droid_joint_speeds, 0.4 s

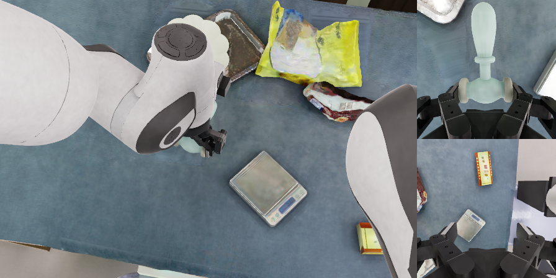R joints 0 -40 -1 -153 0 112 45, 327 -251 314, -2 1 -100, -100 0 2, 85. L joints -9 18 -14 -137 9 154 -59, 455 41 61, 0 -1 -100, -28 -96 1, 67. Camera 110 -41 859, 41 6 -91, 14 -99 0

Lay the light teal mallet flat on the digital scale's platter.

[0.00, 0.00, 0.00, 0.00, 0.00, 0.00, 0.00, 0.00, -0.31, 0.02, -0.06, 0.04, 0.03, -0.03, -0.40, 0.69]
